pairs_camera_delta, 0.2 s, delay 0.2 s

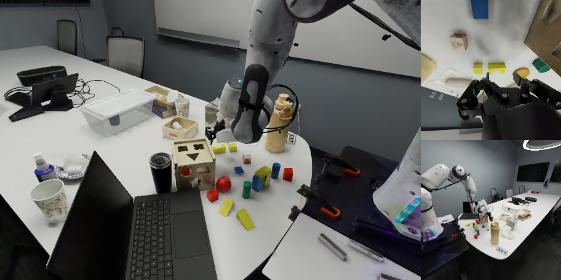R 37 7 989, -15 54 83, -97 9 -24, 70. Camera 609, 2 -84 -54

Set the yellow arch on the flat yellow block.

position x=+6 y=+12 z=+13 rotation rx=+0.3 ry=-1.2 rz=-2.7 grip=+1
